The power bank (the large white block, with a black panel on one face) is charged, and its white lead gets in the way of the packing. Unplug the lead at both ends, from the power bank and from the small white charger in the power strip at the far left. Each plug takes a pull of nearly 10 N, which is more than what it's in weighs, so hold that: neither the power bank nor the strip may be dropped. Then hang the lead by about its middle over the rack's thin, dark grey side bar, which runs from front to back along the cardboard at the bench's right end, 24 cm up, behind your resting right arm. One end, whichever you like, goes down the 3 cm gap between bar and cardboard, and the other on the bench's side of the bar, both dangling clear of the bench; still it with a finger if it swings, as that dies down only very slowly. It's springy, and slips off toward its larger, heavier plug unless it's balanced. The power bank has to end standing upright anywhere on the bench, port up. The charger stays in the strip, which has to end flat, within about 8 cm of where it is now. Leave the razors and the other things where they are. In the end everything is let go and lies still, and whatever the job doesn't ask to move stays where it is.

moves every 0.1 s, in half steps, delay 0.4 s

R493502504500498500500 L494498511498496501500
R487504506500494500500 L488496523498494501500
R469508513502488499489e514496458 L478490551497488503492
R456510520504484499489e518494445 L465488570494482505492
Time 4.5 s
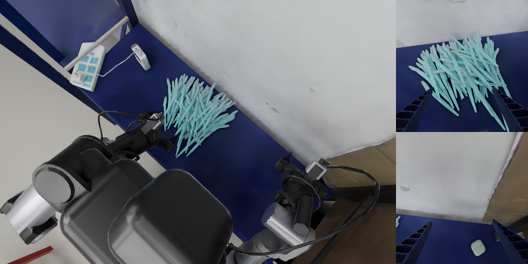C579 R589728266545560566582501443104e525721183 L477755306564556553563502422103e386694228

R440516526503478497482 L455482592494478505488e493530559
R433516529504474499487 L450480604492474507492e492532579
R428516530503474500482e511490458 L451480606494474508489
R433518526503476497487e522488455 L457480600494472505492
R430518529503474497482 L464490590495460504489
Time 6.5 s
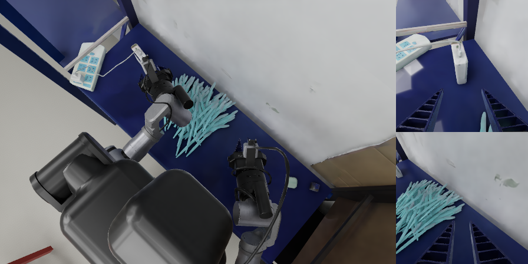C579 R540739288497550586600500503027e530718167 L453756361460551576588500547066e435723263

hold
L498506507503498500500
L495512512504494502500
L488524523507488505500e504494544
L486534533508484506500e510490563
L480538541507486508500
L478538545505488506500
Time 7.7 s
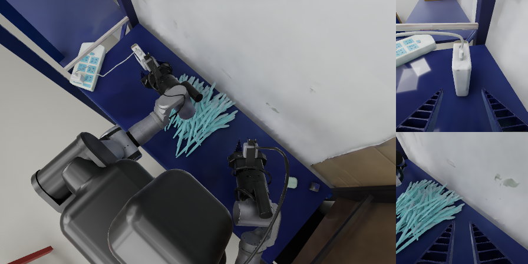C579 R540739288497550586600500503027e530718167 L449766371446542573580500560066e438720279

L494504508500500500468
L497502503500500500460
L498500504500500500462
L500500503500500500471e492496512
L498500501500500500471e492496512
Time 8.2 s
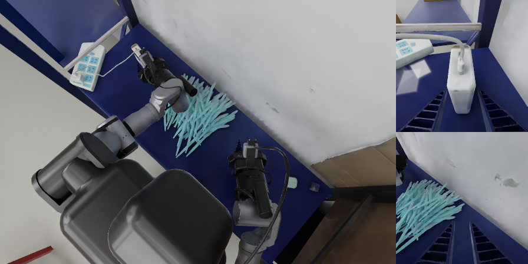C579 R540739288497550586600500503027e530718167 L443770378445542573580501560045e436718286

L500500500500500500471
hold
hold
R491500502501498502500 L502492499500504500490
R484500503501496502500 L500484497499508498490
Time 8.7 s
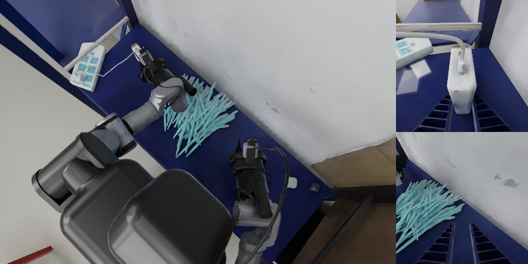C579 R540739288497550586600500503027e530718167 L443770379445542572580501560029e435717287

R463504506503492503500 L498468494497518497490
R445504510505488503500 L499456490497526497490
R431508512507486505500 L501456480497538497490
R425508515510486505500 L504462470495548497490
R420508514510484505500 L497478457493556498490
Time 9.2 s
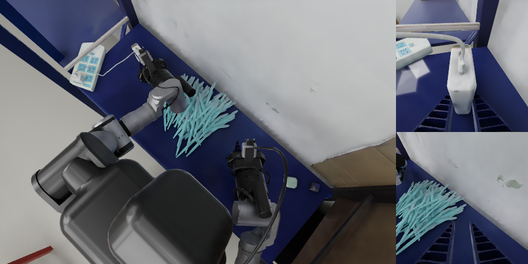C579 R537739289495549587600500505027e529718167 L443768378449543574583501556029e430717286

R417510514507484505500 L499488450493558498490
R418508513507484505500 L497498444492560499490
R421508513507484505500e504500505 L498498443492562499490
R424508513507484505500e508500509 L495500436494556500490
R422508514508484503500 L496500432497550500490
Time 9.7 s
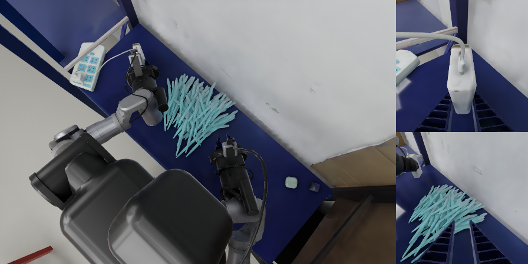C579 R519740293482542589598502519027e526719167 L444760371483549586598501518029e402712277

R420508514508484503500 L499504419502544499490
R418506515510484505500 L499506411503540497490
R421506516510484505500 L498512403502536496490
R422508514508484503500 L497510408505534496490e507494377
R422506514508484503500e516502534 L494512407505534496490e537514354
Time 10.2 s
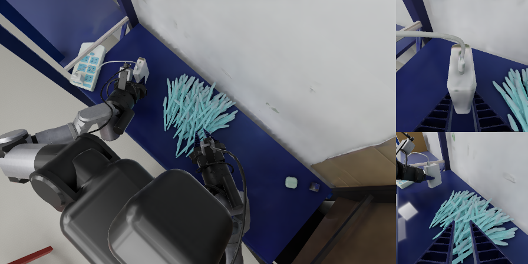C579 R499742296468534588595503532027e525720169 L445760355529551581594500466029e376691267

R422506514508484503500e519502537 L494508410506534495490
R421508513507482502500 L494506423506528495490
R420508514508482503500 L495506433505524496490e546514434
R422508514508484503500 L498502454503516497490e527506464
R424510513507484502500 L498502473502508499490
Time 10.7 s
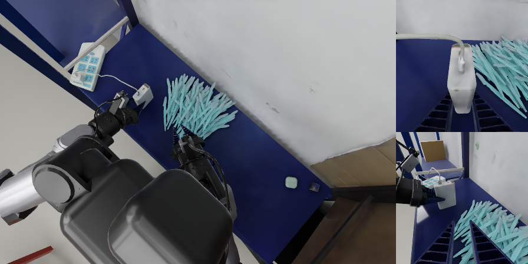C579 R478743301455525586589503546027e525721176 L446762329558546567575500434029e376687240

R430506513507486502500 L502498487
R438508511507488502500 L502498496
R458506507504490502500
R476506505503494500500 Le489494509
R490502504 Le489494509
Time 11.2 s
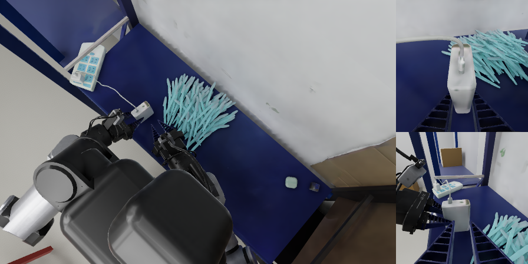C579 R458744304442517580581501558027e528721188 L446763316570543558563502422029e384689226

R496502498
hold
hold
hold
hold
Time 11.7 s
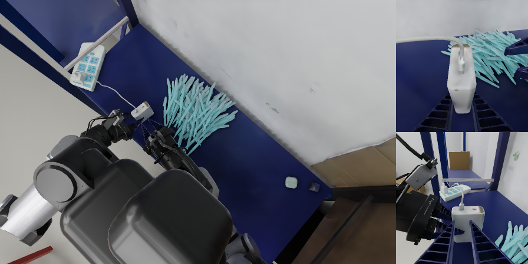C579 R450745306438514577578500563027e529720195 L446763316570542558563501423029e383689227

hold
hold
hold
R497500505
R492500509
